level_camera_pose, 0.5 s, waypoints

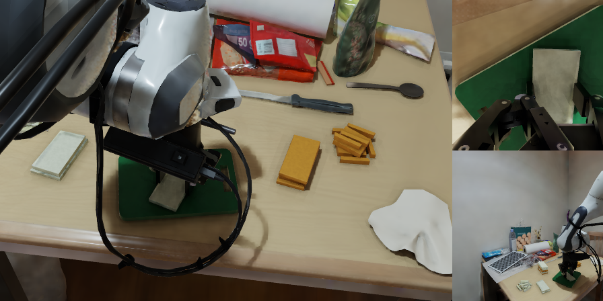R -27 722 559, 0 100 0, -93 0 37, 46. Camera 743, 6 75 66, 100 -8 0
R493681390500600500407500537046

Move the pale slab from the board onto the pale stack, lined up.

R486671391500600500407500537033
